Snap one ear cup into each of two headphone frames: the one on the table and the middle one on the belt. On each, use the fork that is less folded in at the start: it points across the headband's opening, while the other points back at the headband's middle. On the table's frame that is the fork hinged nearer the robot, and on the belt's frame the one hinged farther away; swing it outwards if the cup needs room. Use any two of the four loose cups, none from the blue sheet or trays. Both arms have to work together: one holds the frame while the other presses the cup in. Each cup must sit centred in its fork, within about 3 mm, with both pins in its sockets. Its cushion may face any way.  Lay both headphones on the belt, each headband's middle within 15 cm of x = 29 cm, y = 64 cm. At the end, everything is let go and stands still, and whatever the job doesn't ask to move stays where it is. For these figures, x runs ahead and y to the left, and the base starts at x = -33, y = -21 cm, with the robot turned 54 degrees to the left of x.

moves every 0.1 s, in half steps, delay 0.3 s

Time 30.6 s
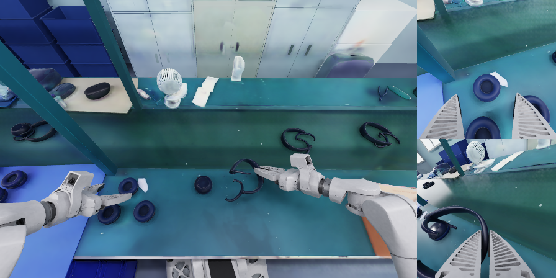C555 R552672333438559552578535552014e605627210 L411671308517585550595499470115e414595187 E500530

L503532521
L502526519
L499522514
L499518512
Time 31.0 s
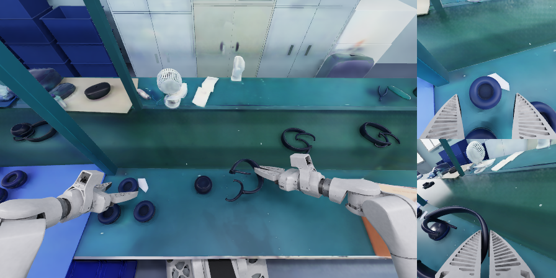C555 R552672333438559552578535552014e605627210 L413677311517585550595499470115e416597190 E500530

L496512507
L496508507
L496510507
L496512507
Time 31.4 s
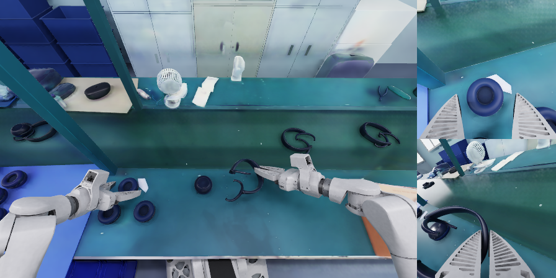C555 R552672333438559552578535552014e605627210 L414681314517585550595499470115e418598193 E500530

L496512507
L496512507
L497506505
L495502503
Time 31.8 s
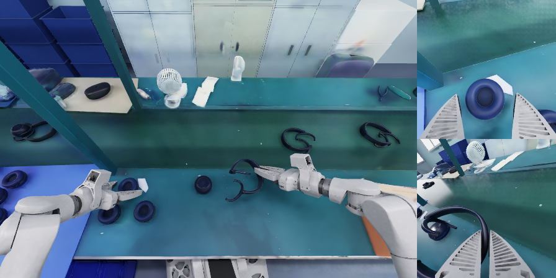C555 R552672333438559552578535552014e605627210 L414683315517585550595499470115e419598194 E500530

L493500503
L494500501
L494500501
L494500501
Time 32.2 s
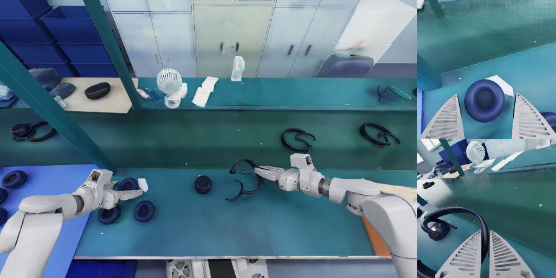C555 R552672333438559552578535552014e605627210 L414684316517585550595499470115e419598195 E500530

L496500501
hold
hold
L498500500500500500460
L498500500500500500460
